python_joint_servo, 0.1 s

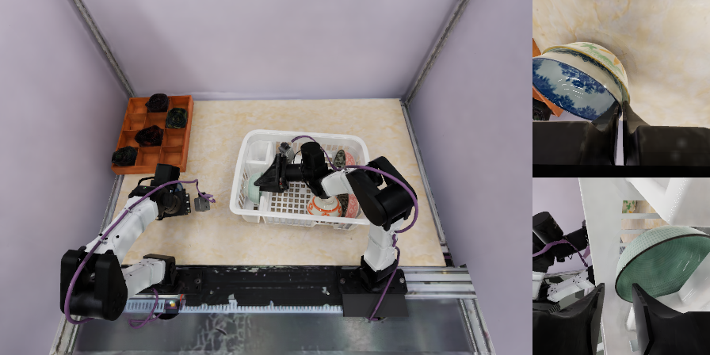R joints 29 108 46 40 -52 68, 281 28 124, 11 97 -22, 3 -22 -97, 34. L joints -7 64 35 -43 -8 75, 221 333 70, 32 9 -94, -94 -14 -33, 4. Camera -154 -17 947, 48 3 -87, 0 -100 -3
right.servo_j([0.511, 1.877, 0.798, 0.702, -0.912, 1.192])
right.gripper.move(0.034)
left.servo_j([-0.121, 1.116, 0.612, -0.745, -0.137, 1.315])
left.gripper.move(0.004)

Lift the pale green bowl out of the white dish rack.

right.servo_j([0.511, 1.902, 0.819, 0.735, -0.905, 1.196])
right.gripper.move(0.014)
left.servo_j([-0.119, 1.121, 0.602, -0.737, -0.140, 1.303])
left.gripper.move(0.000)
